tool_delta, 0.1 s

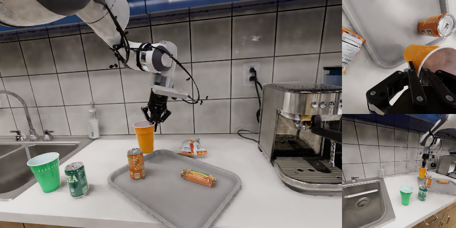R -92 246 715, -25 96 -14, -86 -29 -43, 9. Camera 395, -2 26 97, 100 7 0

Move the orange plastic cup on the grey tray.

R528462523499507475501
